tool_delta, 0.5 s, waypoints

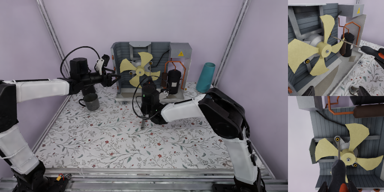R 28 424 609, 10 -4 99, -4 100 4, 28. L -155 383 638, 78 19 59, 60 0 -80, 60. Camera 661, -1 64 77, 100 1 0

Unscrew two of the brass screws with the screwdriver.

R499494503501500503472 L500500500500500500501
